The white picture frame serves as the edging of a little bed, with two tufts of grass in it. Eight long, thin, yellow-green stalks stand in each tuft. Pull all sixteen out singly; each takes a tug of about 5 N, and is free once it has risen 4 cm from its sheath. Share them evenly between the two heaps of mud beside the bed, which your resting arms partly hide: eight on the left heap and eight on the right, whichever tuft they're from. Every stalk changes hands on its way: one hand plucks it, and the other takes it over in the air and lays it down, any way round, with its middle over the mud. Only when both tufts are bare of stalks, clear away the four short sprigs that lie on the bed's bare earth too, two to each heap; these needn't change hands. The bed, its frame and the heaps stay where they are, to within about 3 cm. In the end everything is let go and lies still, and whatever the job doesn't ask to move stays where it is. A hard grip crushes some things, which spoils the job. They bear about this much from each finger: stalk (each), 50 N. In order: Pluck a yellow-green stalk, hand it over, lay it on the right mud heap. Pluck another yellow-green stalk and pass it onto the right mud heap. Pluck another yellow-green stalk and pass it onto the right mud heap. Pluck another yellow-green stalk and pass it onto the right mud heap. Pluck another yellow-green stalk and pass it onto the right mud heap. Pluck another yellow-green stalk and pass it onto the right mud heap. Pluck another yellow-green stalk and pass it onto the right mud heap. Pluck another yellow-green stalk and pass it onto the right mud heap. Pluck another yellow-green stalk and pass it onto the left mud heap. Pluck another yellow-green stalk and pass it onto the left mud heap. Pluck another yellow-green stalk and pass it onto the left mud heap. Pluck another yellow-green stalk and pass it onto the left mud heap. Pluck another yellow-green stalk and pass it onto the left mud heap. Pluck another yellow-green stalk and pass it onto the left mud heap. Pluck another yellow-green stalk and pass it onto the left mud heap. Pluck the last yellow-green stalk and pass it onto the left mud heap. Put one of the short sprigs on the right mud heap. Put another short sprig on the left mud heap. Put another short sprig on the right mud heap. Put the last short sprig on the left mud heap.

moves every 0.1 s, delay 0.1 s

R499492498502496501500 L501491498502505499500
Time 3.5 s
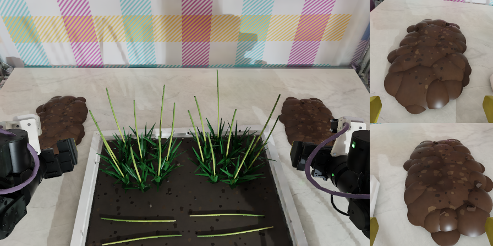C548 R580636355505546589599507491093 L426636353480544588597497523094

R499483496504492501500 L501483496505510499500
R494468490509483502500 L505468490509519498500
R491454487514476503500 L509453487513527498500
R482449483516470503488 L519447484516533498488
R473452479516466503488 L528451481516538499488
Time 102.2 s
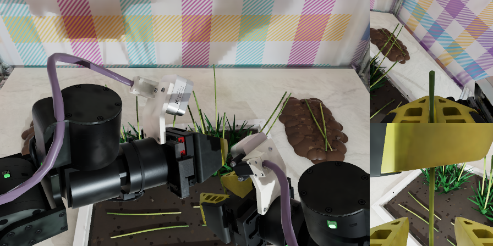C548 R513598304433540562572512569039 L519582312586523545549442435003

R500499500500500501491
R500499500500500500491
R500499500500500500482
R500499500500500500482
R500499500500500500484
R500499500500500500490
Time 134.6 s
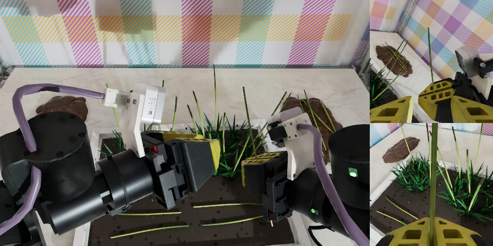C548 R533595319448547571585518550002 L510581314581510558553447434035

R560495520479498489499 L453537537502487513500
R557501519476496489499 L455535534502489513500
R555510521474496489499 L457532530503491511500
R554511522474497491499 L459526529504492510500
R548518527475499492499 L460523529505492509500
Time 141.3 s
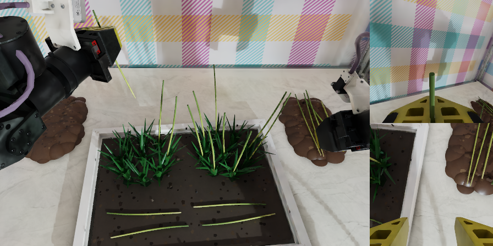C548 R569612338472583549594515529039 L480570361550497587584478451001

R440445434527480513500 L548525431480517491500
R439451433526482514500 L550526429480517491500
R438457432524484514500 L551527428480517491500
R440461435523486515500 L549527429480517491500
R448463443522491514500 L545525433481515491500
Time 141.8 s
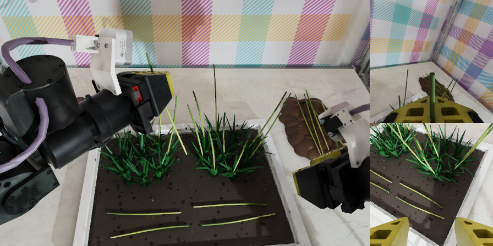C548 R543600308445563555577514562039 L505576333572504569565460435001

R457464453521497515500 L541523437482514491500
R473466472518505515500 L530517450485510492500
R487466488516511516500 L521511463488507492500
R502465507512516516500 L509507481492503494500
R508467512508515515500 L502507491494501496500
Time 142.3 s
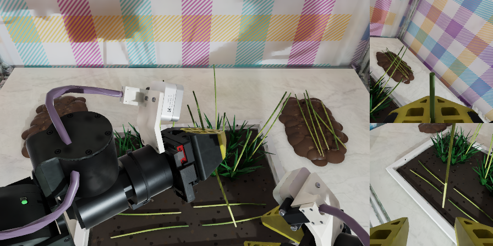C548 R526598288432552552564507577039 L519580314582507556551447432001

R510471513506512514500 L499508497495500498500
R508475508504508512500 L498509497496500499500
R507477505504505511500 L499509496496501500500
R506478503503503510500 L499510496496501500500
R504480501503501509500 L499508496497501501500
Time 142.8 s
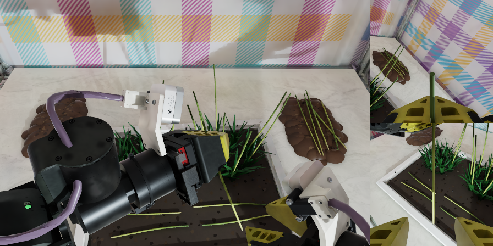C548 R527594291436545562572507569039 L519581314582506556549443434001

R503485500502500507500 L499505496
R501490500501500504500 L500501497
R500495500 L499500497
R500498500 L499500498
R500498500
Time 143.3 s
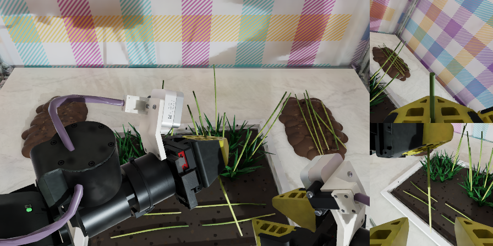C548 R528591291433540563571511569039 L519582313582507556549442435001

R499498499
R499498499
R499498499
R500498500
R500498500
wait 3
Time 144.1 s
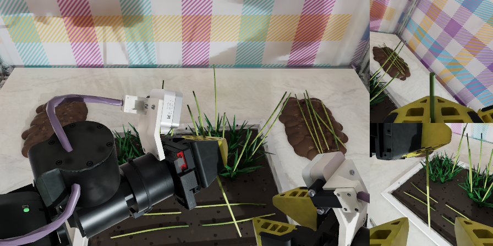C548 R528590291433539563571511569039 L519582313582508556549442435001

R499502499
R499501499
R489506507
R479511515
R471515521
R466518522501497501500
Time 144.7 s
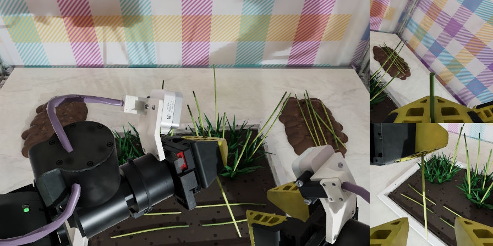C548 R524591296436541565574511566039 L519582313582508556550442435001

R468518519501496501500
R471515517502496502500
R477509513502496503500
R482509510502496503500
R489508506502497502500
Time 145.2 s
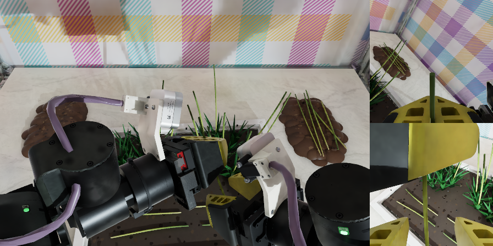C548 R515597303436542564573510567039 L519582313582508556550442435001

R494506502502497502500
R497507499
R499509499
R500510499
R500511499
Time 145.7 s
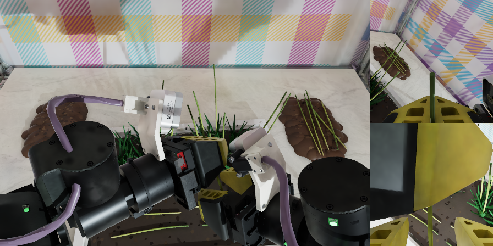C548 R513596304433539563572511569039 L519582313582508556550442435001

R501509499
R500504499
hold
hold
hold
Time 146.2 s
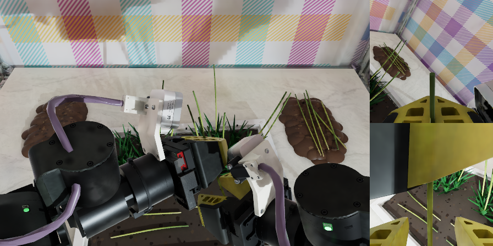C548 R513598304433540563571510569039 L519582313582508556550442435001

hold
R501500500500500500491
R501500500500500500491
R501500500500500500482
R501500500500501500482
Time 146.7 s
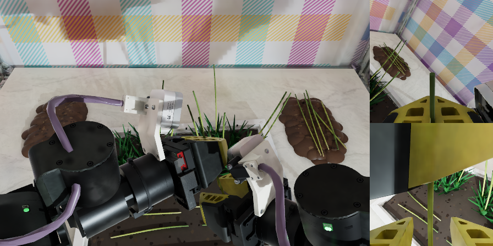C548 R513599304433540563571510570024 L519582313582508556550442435001

R501499500500501500484
R501499500500501500489
R500499500500500500495
hold
hold
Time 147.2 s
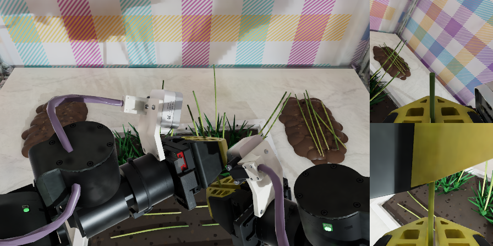C548 R513599304433540563571509570004 L519582313582508556550442435001

hold
hold
R500499500499501501496
R500499500
R500499499
hold
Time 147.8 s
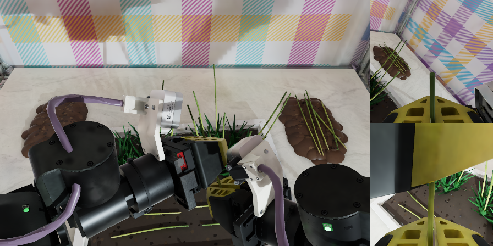C548 R513599304433540562571509570002 L519582313582508556550442435001

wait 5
L500500500500500499526
L500499500500500499526
L500499500500500499517
R501500501503499497498 L501498500
R501500501503499497498 L501498500
R501500501503499497498 L500498500
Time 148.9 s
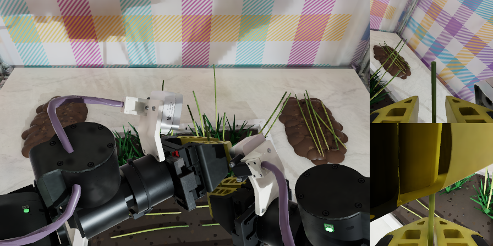C548 R513598304433540562572514568002 L519583313582508556550442435024

R514500509500501496498 L493498498502501500512
R528500518496503495498 L485499496503501502512
R550495529490506493498 L476505508506503504507
R561491532485506492498 L472511522508504507500
R566490529482503491498 L470522538508505510500
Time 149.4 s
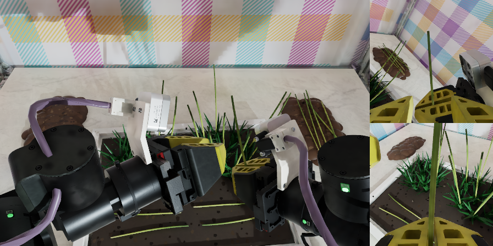C548 R529595317447546571583512554002 L512582315583506556550445433035

R564496523479500491498 L474526540509508511500
R560505521475497491498 L479527539510511510500
R556512522472496492498 L482529538510513511500
R552520527471497493498 L482527537510513510500
R549522531472499495498 L481522537511513509500
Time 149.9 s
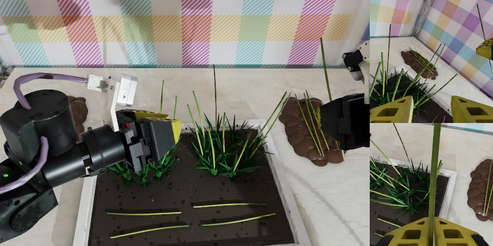C548 R560589335466564569593511535002 L500593333583513555554456428035

R541533537473501495498 L481515540513513508500
R537542544474504495498 L481508543515513507500
R526558547475507495498 L482507544516513507500
R523567549476510493498 L482510543515512507500
R518573549477512492498 L489514538514511507500
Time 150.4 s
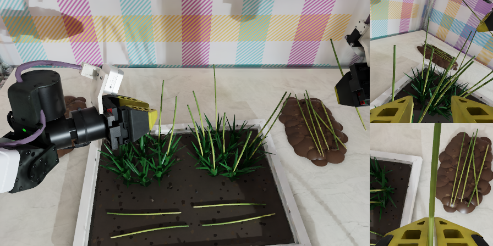C548 R578605359480587546597511522002 L488603352586517548551471419035

R516573551478514492498 L495516533512510507500
R510575543480514492498 L503515524510509506500
R508577534480515493498 L507512518508507505500
R506567516482513494498 L505508512505505503500
R504556506485511495498 L503505508503503502500
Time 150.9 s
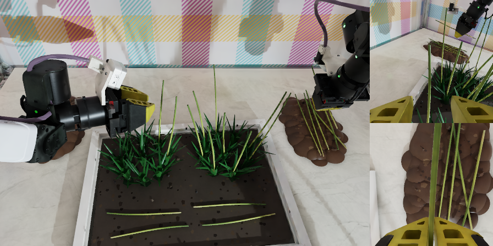C548 R583632378496596527600503505002 L488609360589518543546483413035

R502537496489508497498 L501504507502502501500
R500522495493505499498 L501503507
R498515495494503500498 L501503507
R497515495495502501498 L501504506
R497515495495501501498 L500504505
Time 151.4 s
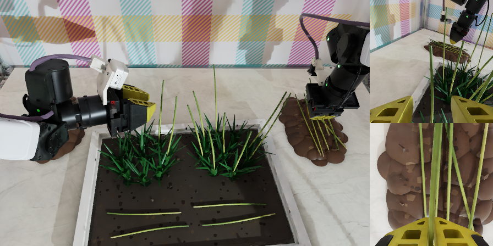C548 R584638379500597523600500500002 L488609361589517542545485412035

R496515495494501501498 L500503502
R497515495495501501498
R497512495495501501498
R498507495497500501498
R499502496 L499502501
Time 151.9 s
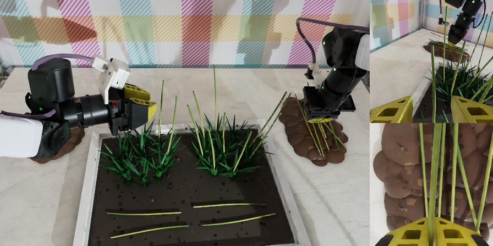C548 R583641379500598521600500499002 L489609362589517541544486411035

R500501496 L499502501
R500501496 L499502501
R499501496
R499501497
R500501497
R500501497
R500501498
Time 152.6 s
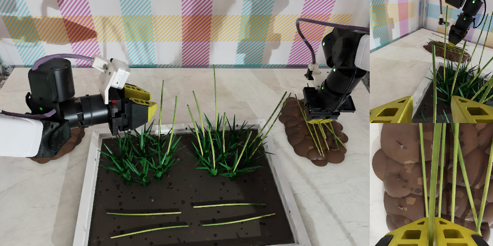C548 R583641378500598520600500499002 L488609362589517541544485411035

R501501498
R501501498
hold
hold
hold
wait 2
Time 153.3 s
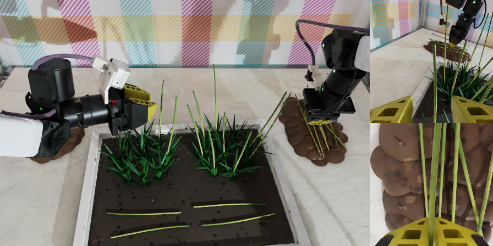C548 R583642378500598519600500499002 L488609362589517541544485411035

hold
L505501502
L509502504
L514503506
L517503507
R499502500 L520503506
R499506500 L521502505
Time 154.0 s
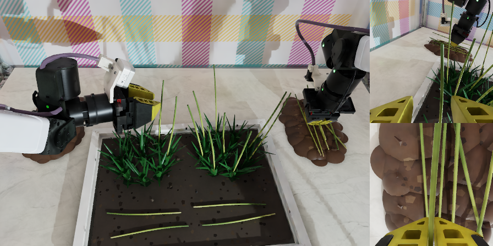C548 R583642378500598519600500499002 L491611364589518541544485411035

R500510501 L517500505
R500511504 L514499506
R500510507 L510496505501499499491
R500509509503500500498 L507496503501499499491
R501507510504501500498 L506496501501499499482
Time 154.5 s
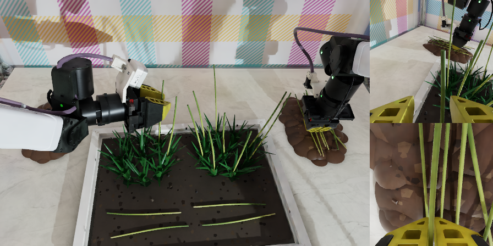C548 R583645375500599515600500499002 L495612366590519540543485411028

R501506510503501500498 L506497500501499499482
R500506509 L506497500501499499485
R500505509 L506497500501499499492
R500505509 L504497500
R501505509 L501497502
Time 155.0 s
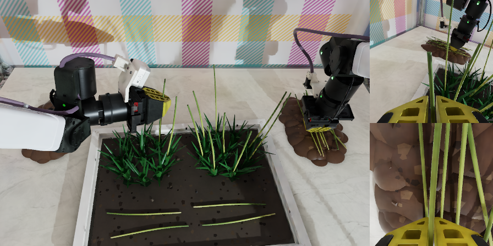C548 R583645375500599516600500499002 L497612365590519539542482411006

R501505509 L498497504503498500500
R501505509 L498497504503498500500
R500505508 L498497504503498500506
R500505508503500500518 L498497503503498500490
R500505508503500500518 L498497503503499500495
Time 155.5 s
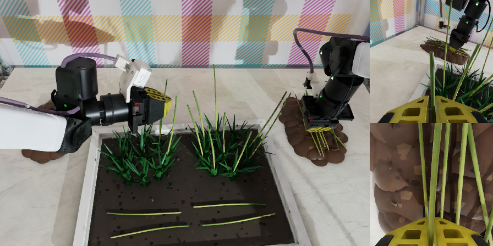C548 R583646375501599516600499499006 L497612365590519539543482411005

R499504508503500501513 L499497503503499500500
R494505507502499502500 L499497502503499500500
R494505507502499502500 L500497501503499500500
R494505507502499502500 L499497502503499500497
R494490506505497503500 L500479504510500498497
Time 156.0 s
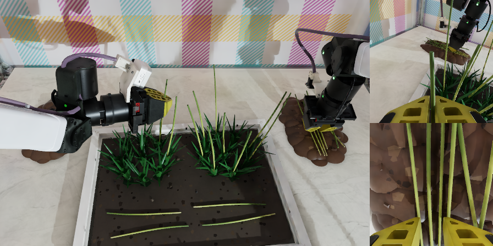C548 R585645375502599516600498498018 L497612365590519540543482411004

R493475505508494505500 L501460506516500496497
R489451493515490508500 L504439509517500496497
R484427481520486511500 L506418513519500495497
R479412459523484513521 L505399512518500495497
R479405448526483512521 L503380509518499493497
R474417436526483512511 L489388484515498490497
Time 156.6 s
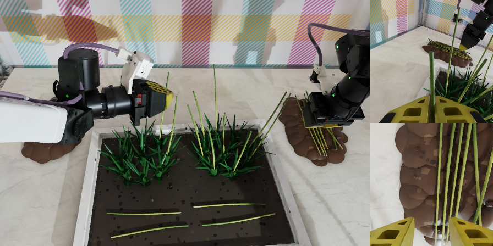C548 R580632368491595530599507509034 L498606369589519541544483412004

R468432431523482512500 L476414457506497489497
R460444429522482512500 L474464431489499489497
R456449430522482512500 L476501427477499489497
R449453429522482512500 L498515425470498488497
R443456430522481512500 L518511422470497486497
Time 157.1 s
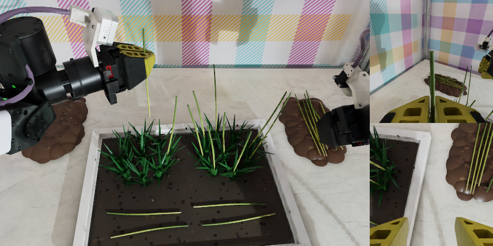C548 R570611341472581551595514529039 L491579354586501550550489414004

R439462430521481512500 L541506420471497484497
R440468430520483513500 L551507424472496484497
R442472430518486513500 L548512437472492486497
R447473433518489513500 L543517447472489488497
R456474441517494512500 L528516462475488491497
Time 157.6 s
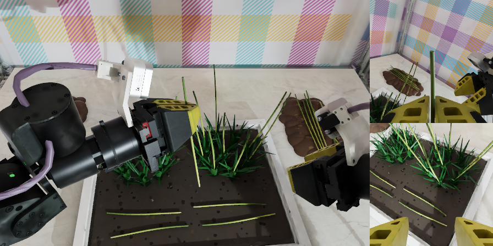C548 R540598308442559556576514564039 L514578319586498551545458421004

R465476451516499512500 L517514473480489492497
R480479470513507511500 L504515490484491496497
R493482486511512511500 L499516498488494499497
R508482506509517510500 L498518499490498501497
R513485513506516509500 L500518495492502502497
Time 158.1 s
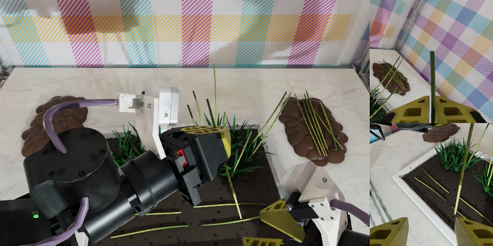C548 R524594287429546553563509577039 L518577315579496562550446433004

R515487514504513507500 L502518492492504503497
R512491509503509506500 L503519491492505503497
R511492506502506505500 L503519491493505504497
R510493504502505504500 L502517493495504504497
R508494503502503504500 L502513494496504504497
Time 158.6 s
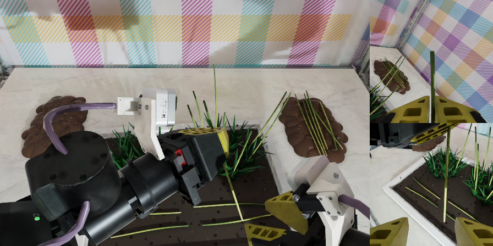C548 R526591291433542561570510570039 L518580314579498562550442435004

R505497501 L502508495498503503497
R503499500 L501504497499502502497
L500500498
L499498499
L499497500
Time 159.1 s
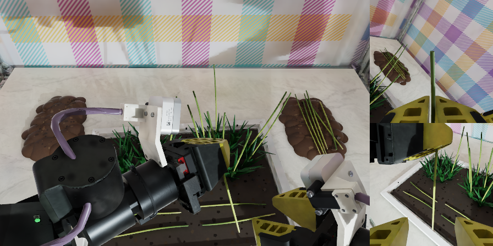C548 R528590291433539563572511569039 L519583313580503559550442436004

L499496500
L499496500
L498496500
L499496500
L499496500
L499498501
hold
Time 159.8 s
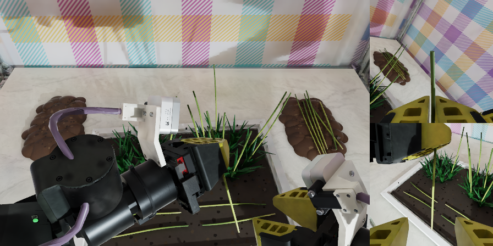C548 R528590291433539563572511569039 L519582313581503559549442435004

hold
R491506509498500501500
R483511518497501502500
R475516524497500502500
R467518523497497502500
R466512518499495503500
R468506516500495504500
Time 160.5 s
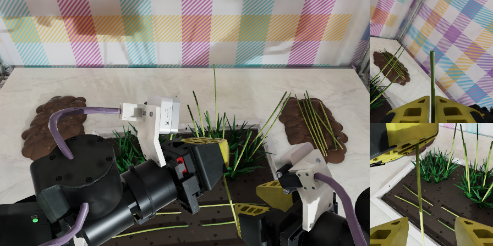C548 R523597300437542566576513564039 L519582313581502559549442435004

R473501513502495504500
R478500512502496504500
R485499507502496503500
R490499504501496502500
R493498501501497501500
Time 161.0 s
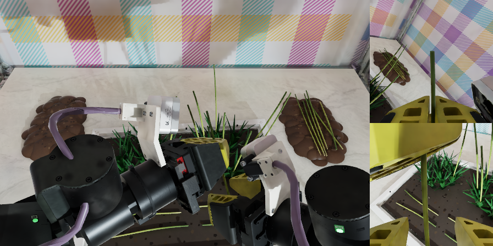C548 R516599304435541564574516565039 L519582313581502559549442435004

R495500501501497501500
R495501500
R495502500
R497502500
R498502501
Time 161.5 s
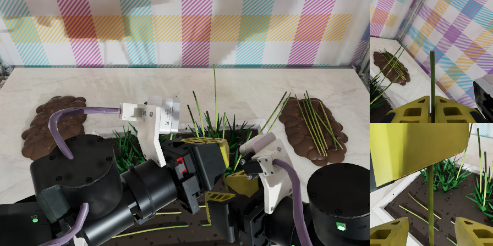C548 R515598304433539563573516567039 L519582313581502559549442435004

R499502500
hold
hold
R500501500500500499491
R500500500500500499491
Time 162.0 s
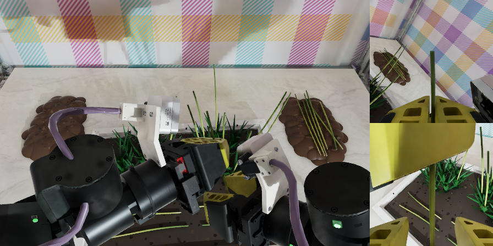C548 R515599304433540563572516567036 L519582313581502559549442435004

R500500500500500499482
R500500500500500500482
R501500500500500500484
R501499500500500500489
R500500500500500500494
